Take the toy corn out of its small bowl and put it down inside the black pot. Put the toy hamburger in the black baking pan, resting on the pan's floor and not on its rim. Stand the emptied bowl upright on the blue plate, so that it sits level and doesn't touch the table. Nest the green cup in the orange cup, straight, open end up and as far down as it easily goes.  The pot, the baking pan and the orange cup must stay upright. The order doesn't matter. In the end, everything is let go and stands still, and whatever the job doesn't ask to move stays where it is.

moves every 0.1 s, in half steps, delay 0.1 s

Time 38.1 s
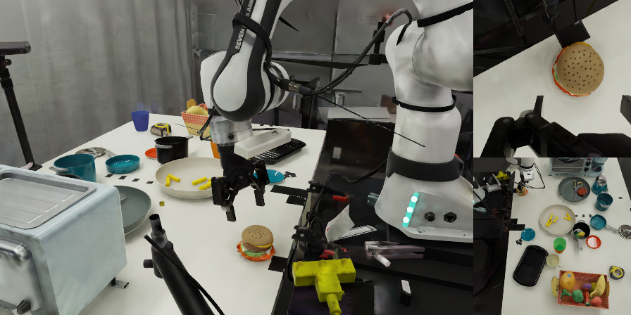C522 R511608419518597482429500430088e558446414

R518490478504508502500
R518490478504508502500
R516490481504506505500
R514490487504506505500
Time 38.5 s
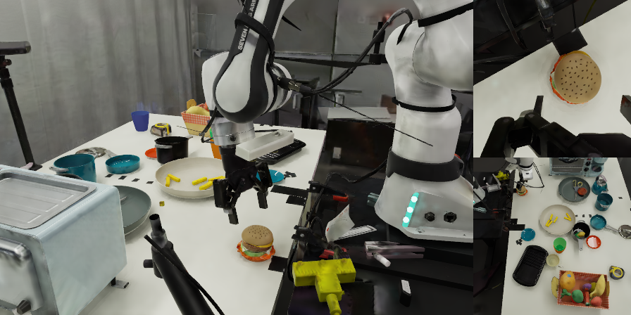C522 R512608416519596481428501431088e558446413

R511490492504506505500
R510488494504506505500
R509488496504506505500
R509490496504504505500
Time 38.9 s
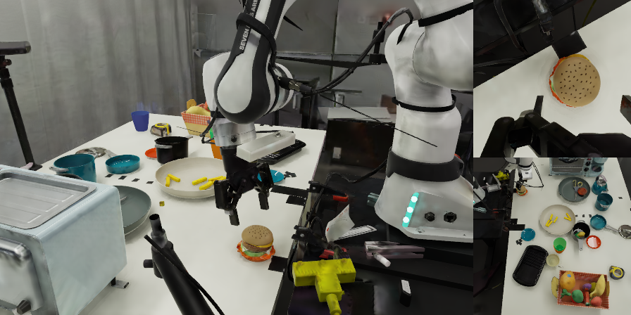C522 R513608416519596481427501431088e559446413

R509490496
R506492496
R503494499
hold
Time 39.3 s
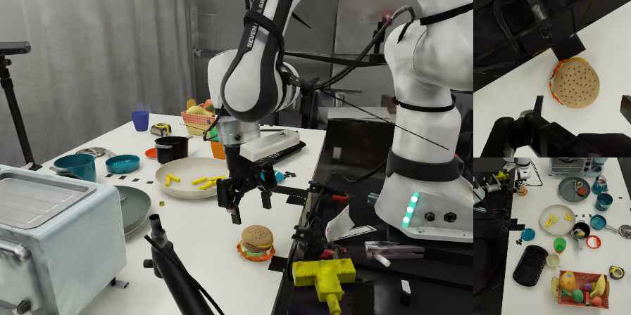C522 R514607415517597482426500433088e561445413

hold
R500504504
R500504504
R500504504
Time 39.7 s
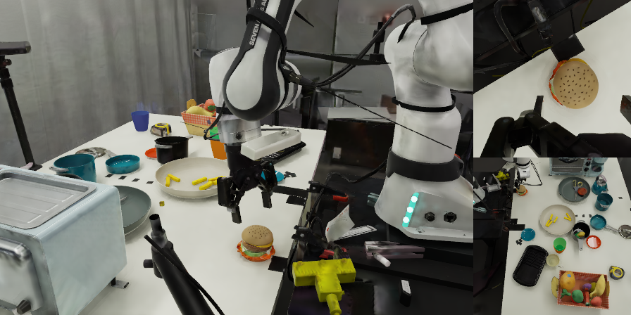C522 R514606414516597482426500433088e562444413

R500504504
R498504504
R498504504
R498504504
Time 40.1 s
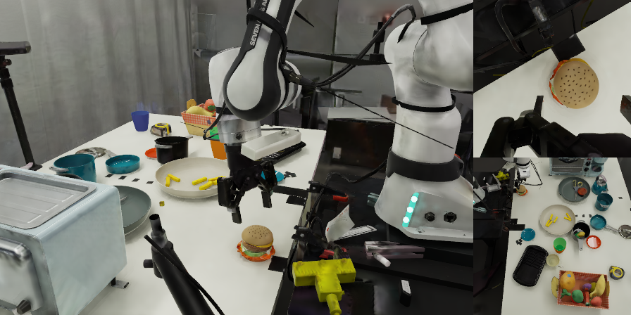C522 R514607415516597482426500432088e562445413

R503524499
R505540494
R506540492
R506546488
R503546490
R498544490
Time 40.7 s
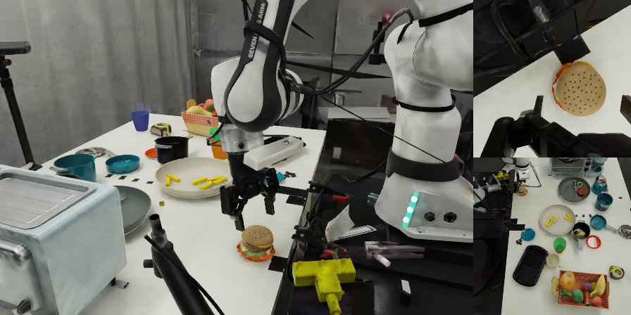C522 R516611414517597484426502433088e558447411

R496540491
R495534493
R493530492
R493528492
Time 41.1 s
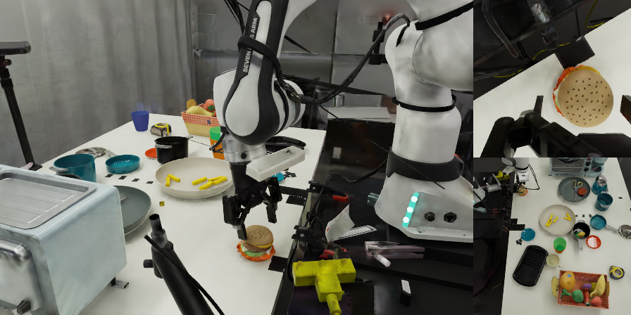C522 R517616413517597484426502433088e553449410

R493528492
R493528492
R494522495
R492516494
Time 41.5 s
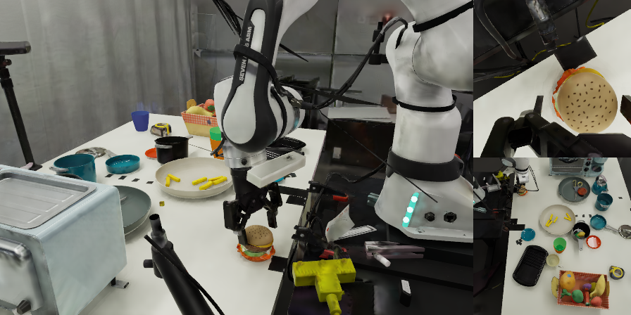C522 R517619413517597484426502433088e550451410

R491510495
R491508495
R492506494
R492506494
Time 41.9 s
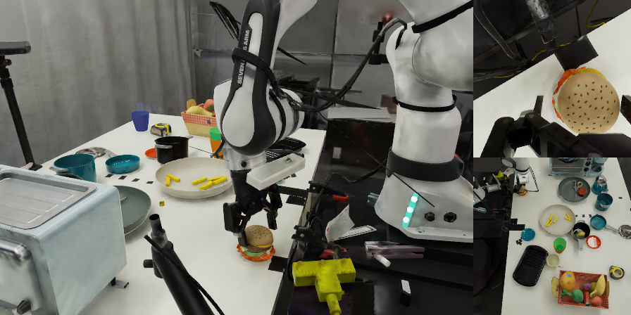C522 R517620413517597484426502433088e549452410

R493506496
R496506498
R498504499
hold
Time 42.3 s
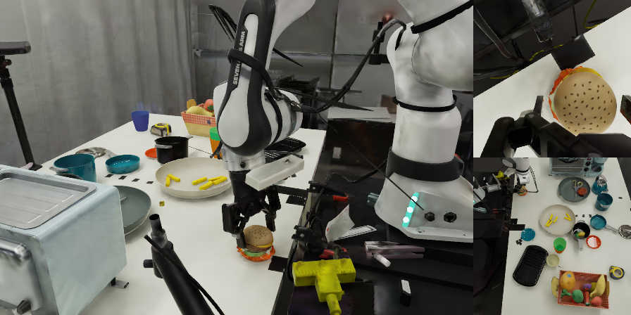C522 R516620412517597483426501433088e548453411

hold
hold
hold
R500498500500500500460
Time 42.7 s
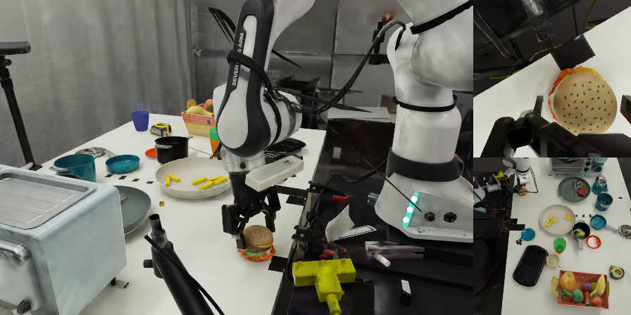C522 R516621412517597482426501432088e548453411

R500500500500500500460
R500500500500500500460
R500500500500500500460
R503500499500500500460
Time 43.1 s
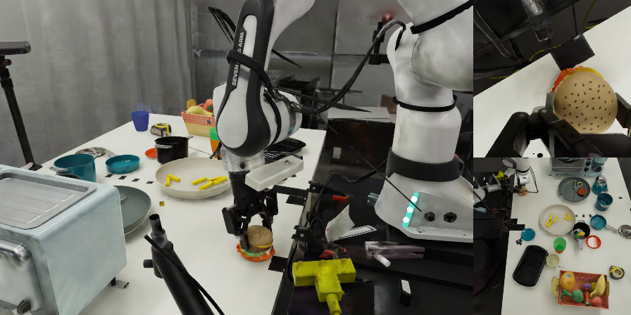C522 R516621412517597482426500432067e548453411

R503500499500500500460
R503500499500500500460
R503500499500500500460
R503454499
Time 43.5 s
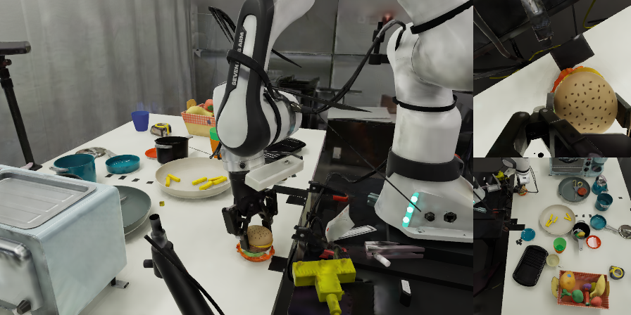C522 R516621412517597482426500433067e548453411

R503410499
R509408527
R519418550
R533440571
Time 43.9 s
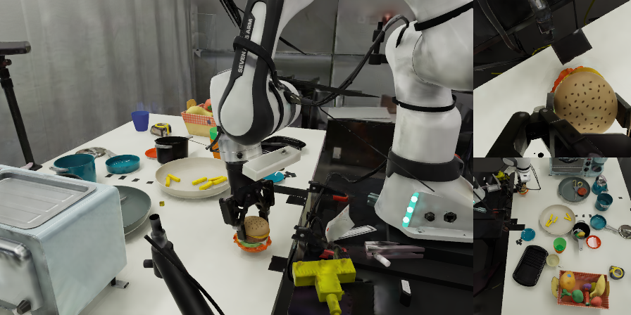C522 R514615415516597484427501432067e553449411

R534462556
R534474560
R532478566
R530478578
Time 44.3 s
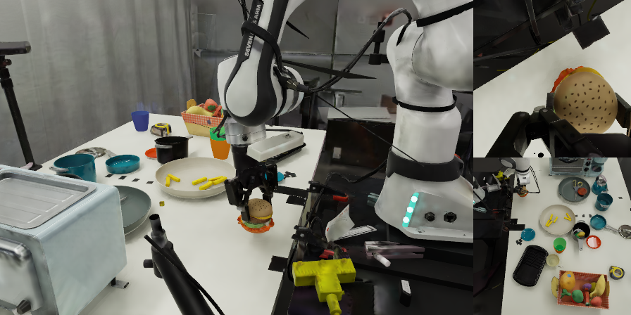C522 R517611426515598484426501433067e558446415

R526478558
R524476562
R523476566
R521476578
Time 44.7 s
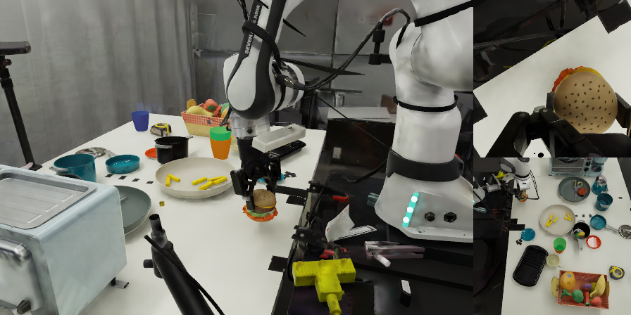C522 R520610437515598484426501433067e559446419

R516478560
R515478564
R517480567
R519480582
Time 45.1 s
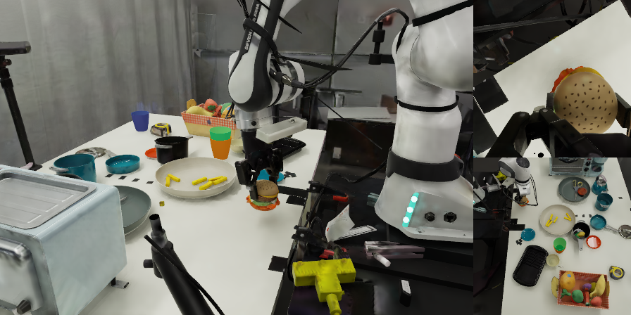C522 R522609446515598484425501433067e560446422

R517484563
R519486568
R518490574496498495490
R521490587496498494490
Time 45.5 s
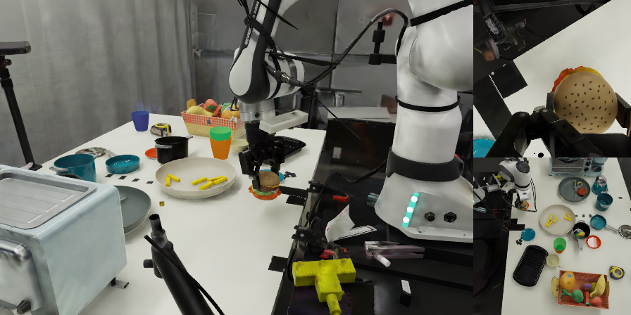C522 R525608458514598483425499434067e561446426

R518492570496498494490
R521494574498498495490
R521494578498496495490
R521494590498496495490
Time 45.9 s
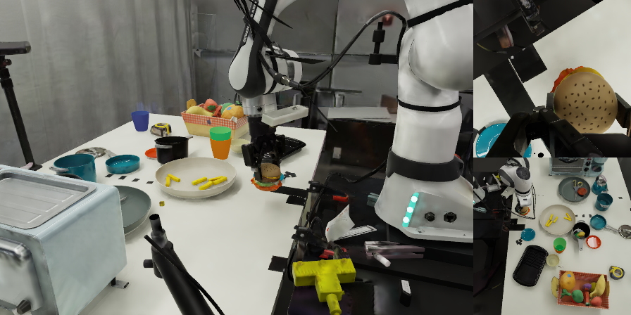C522 R526607469513598483425499434067e560447429

R518494570496496494490
R520494575497498492490
R522494579497498492490
R523494591497496492490
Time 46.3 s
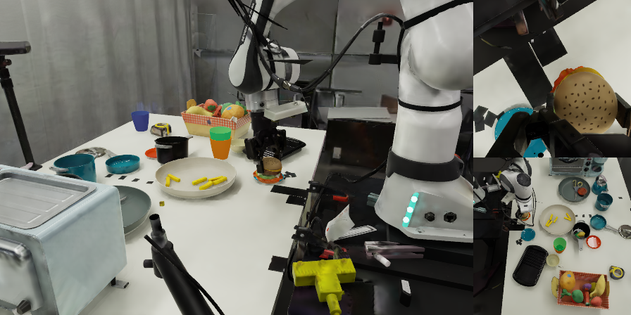C522 R528607480513598483425499434067e559449433

R522494572496496494490
R522494576496498494490
R522494581496498494490
R522492592496498494490
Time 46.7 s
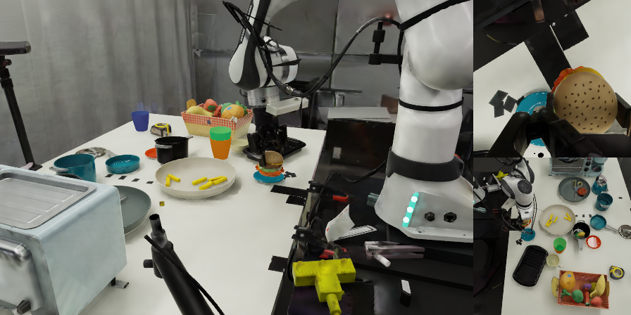C522 R531607491514598483425499434067e557451437

R519494573496498494490
R522494576496498494490
R521494578496498494490
R523494591496498494490
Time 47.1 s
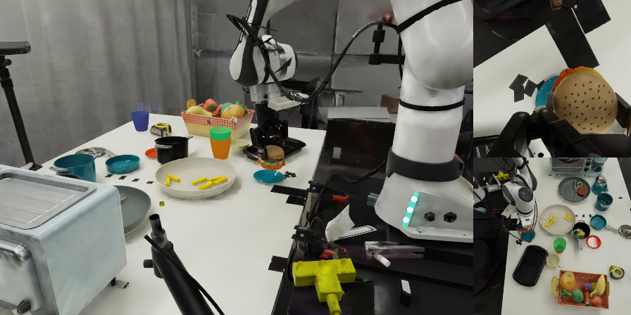C522 R533606501514598483425499434067e555454441

R520494571496498494490
R520494575496498494490
R520494580496498494490
R521492591498498495490
